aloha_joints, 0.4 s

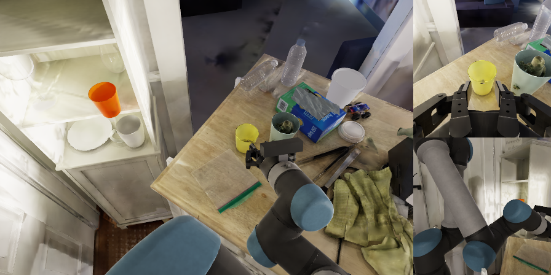R joints -243 -82 140 -190 -47 -37, 481 -273 158, 83 -12 -55, -14 -99 0, 35. Camera 149 -4 793, 54 -17 -82, -32 -95 -1
[-4.235, -1.425, 2.439, -3.311, -0.822, -0.650, 0.41]

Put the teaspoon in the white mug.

[-4.206, -1.368, 2.425, -3.382, -0.849, -0.608, 0.41]
